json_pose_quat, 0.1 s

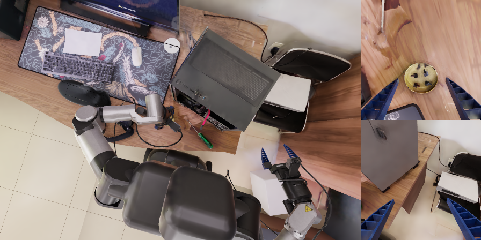R 247 -407 202, 75 33 -58, 42 -91 2, 102. L 255 143 24, -7 -16 -98, -93 36 0, 90. Camera 215 54 1076, 6 1 -100, 26 -96 0
{"right": {"position": [0.247, -0.407, 0.202], "rotation": [0.089, -0.866, -0.195, -0.451], "gripper": 0.102}, "left": {"position": [0.255, 0.143, 0.024], "rotation": [0.073, 0.562, -0.823, 0.048], "gripper": 0.090}}

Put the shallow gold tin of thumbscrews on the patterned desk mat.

{"left": {"position": [0.254, 0.142, 0.014], "rotation": [0.073, 0.560, -0.824, 0.048]}}
